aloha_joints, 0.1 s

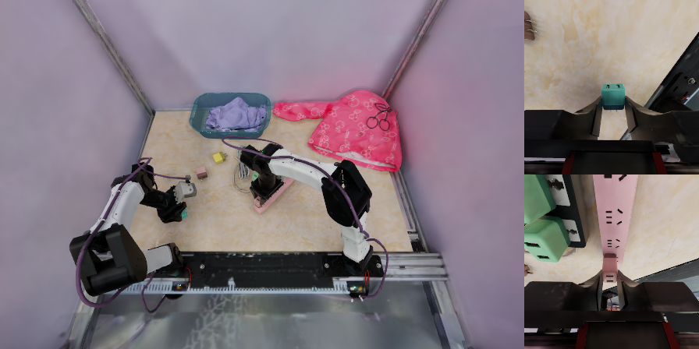R joints 49 115 91 -64 1 93, 231 11 67, 1 2 -100, -69 -72 -2, 27. L joints 17 72 44 -63 26 80, 179 314 65, 10 -42 -90, -90 -43 10, 41. Camera -107 -21 856, 49 3 -87, 0 -100 -3
[0.300, 1.253, 0.773, -1.104, 0.454, 1.403, 0.47, 0.859, 2.005, 1.585, -1.119, 0.018, 1.621, 0.31]

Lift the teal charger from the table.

[0.276, 1.265, 0.835, -1.161, 0.521, 1.398, 0.31, 0.861, 2.066, 1.556, -1.060, 0.034, 1.632, 0.14]
